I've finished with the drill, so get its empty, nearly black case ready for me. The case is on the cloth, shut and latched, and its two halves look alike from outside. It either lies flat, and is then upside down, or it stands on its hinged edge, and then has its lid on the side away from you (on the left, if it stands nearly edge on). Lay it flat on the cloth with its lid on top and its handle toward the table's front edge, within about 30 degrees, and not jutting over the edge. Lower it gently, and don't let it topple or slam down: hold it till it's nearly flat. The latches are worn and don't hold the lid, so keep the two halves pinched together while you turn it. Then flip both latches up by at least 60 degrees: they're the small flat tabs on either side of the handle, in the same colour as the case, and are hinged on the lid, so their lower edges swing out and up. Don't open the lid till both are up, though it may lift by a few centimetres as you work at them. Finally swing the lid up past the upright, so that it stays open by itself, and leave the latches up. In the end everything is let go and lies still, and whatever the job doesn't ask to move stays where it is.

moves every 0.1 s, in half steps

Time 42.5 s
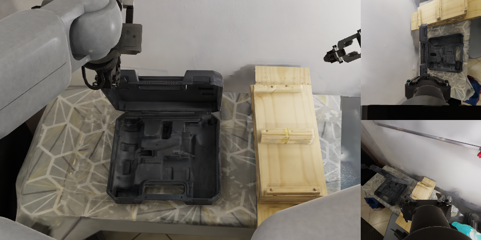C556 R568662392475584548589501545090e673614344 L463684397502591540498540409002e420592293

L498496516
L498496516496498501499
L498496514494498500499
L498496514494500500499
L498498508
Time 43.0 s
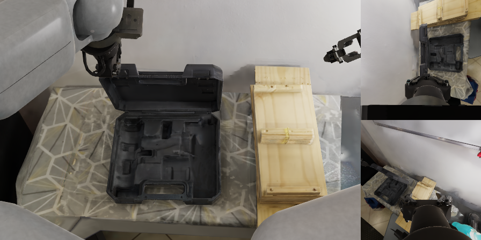C556 R568662392475584548589501545090e673614344 L463683400502593536498536407002e423590298

hold
hold
hold
L498498499500500500540
L499496498500500500540
L530498496500498500533
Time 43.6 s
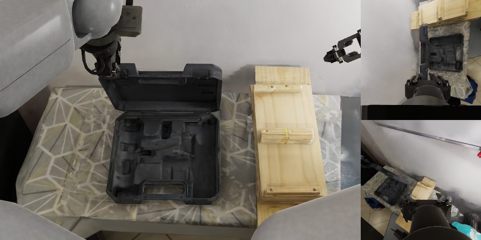C556 R568662392475584548589501545090e673614344 L463683400502593536499536407034e423590299

L564500493498498499514
L587510493
L580516495496502499500
L564540501494500500500
L553556511
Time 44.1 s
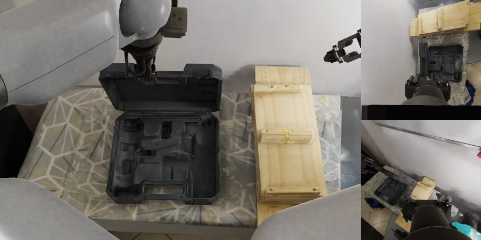C556 R568662392475584548589501545090e673614344 L480687401501594534499534406042e429591309

L527532537494500500500
L509498563492500500500
L496478582494498500500
L495484577494498500500
L495492576
